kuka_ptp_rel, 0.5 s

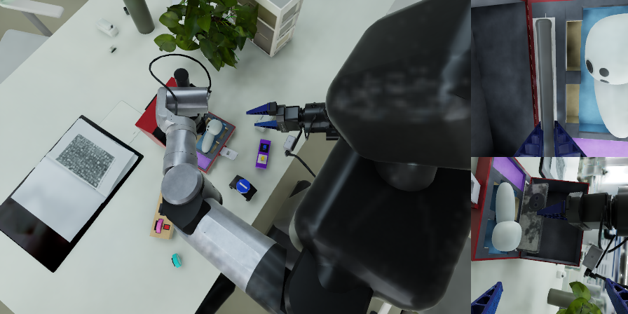R joints 11 -60 52 -133 70 33 -86, 296 -118 177, 81 49 -33, 27 18 94, 93. L joints -81 16 -72 -48 70 67 124, 483 -3 80, 16 -10 -98, -99 -5 -16, 11. Camera 154 190 918, 15 -22 -96, -83 -56 0

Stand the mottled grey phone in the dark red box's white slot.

R: GRIP(94.0)
L: PTP_REL {A1 -0.24, A2 0.02, A3 0.12, A4 -0.22, A5 0.11, A6 0.16, A7 -0.03}
L: GRIP(26.0)
